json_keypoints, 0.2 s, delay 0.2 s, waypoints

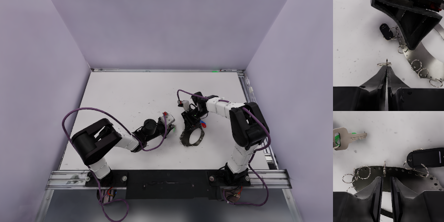R 273 -115 26, -5 52 -85, 66 -62 -41, 10. L 265 -29 69, 54 -79 -28, -82 -57 2, 3. Camera -110 11 854, 52 -1 -86, -1 -100 0
{"right": {"points": [278.5, -177.1, 128.5, 262.9, -105.5, 32.3, 283.1, -124.4, 19.7]}, "left": {"points": [199.8, 66.5, 102.5, 255.1, -35.3, 69.0, 274.4, -21.9, 68.6]}}

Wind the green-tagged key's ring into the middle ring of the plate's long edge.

{"right": {"points": [259.0, -191.9, 129.2, 270.9, -103.4, 47.7, 290.8, -122.4, 35.5]}, "left": {"points": [205.9, 81.2, 100.8, 261.1, -23.4, 78.2, 278.0, -13.3, 81.5]}}
